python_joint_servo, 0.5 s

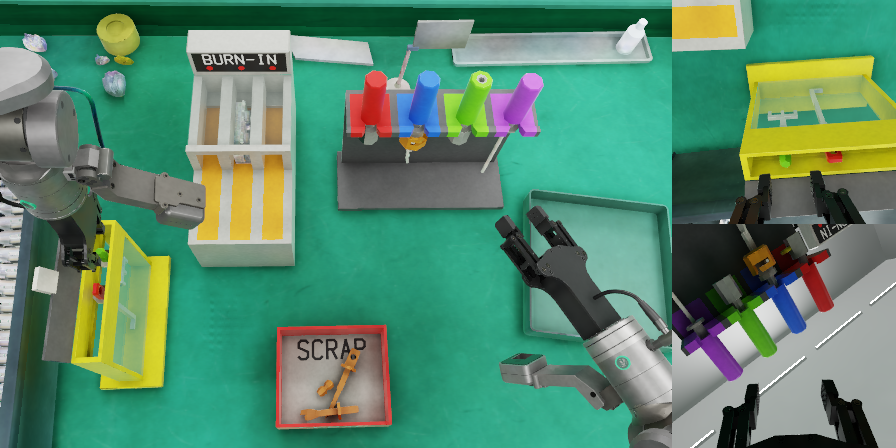R joints -32 65 -18 -119 -108 29 -3, 393 -203 248, 89 46 -5, -38 80 46, 51. L joints -108 54 122 -105 -18 49 -69, 390 283 208, 0 12 -99, -100 -3 0, 32. Camera 155 24 838, 38 -3 -93, -2 -100 2
right.servo_j([-0.551, 1.138, -0.321, -2.082, -1.891, 0.513, -0.049])
right.gripper.move(0.051)
left.servo_j([-1.880, 0.949, 2.128, -1.826, -0.311, 0.849, -1.206])
left.gripper.move(0.032)

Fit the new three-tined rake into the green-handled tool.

right.gripper.move(0.052)
left.servo_j([-1.857, 0.924, 2.196, -1.780, -0.383, 0.793, -1.095])
left.gripper.move(0.031)
